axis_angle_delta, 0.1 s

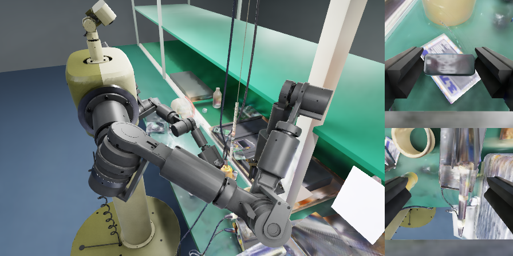R 394 -423 251, -2 0 -100, -3 -100 0, 78. L 416 -223 28, 25 -70 -67, -94 -34 0, 57. Camera 6 -803 828, 31 76 -56, 93 -38 0

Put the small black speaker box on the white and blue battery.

left gripper: 5.5
